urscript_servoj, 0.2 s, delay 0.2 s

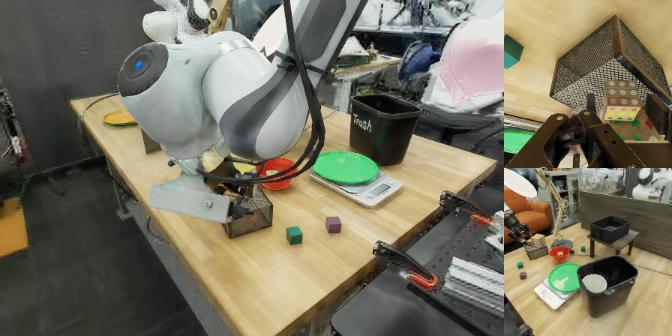R joints 48 31 -5 -119 -41 132 134, 457 291 86, 26 -48 -84, 86 50 -2, 53. Camera 29 567 434, 69 -53 -49, -61 -79 -2
servoj([0.8421, 0.5369, -0.0843, -2.0716, -0.7107, 2.2958, 2.3374])
rq_move(101)

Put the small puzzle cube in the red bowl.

servoj([0.8264, 0.5280, -0.0831, -2.0991, -0.7328, 2.3478, 2.3461])
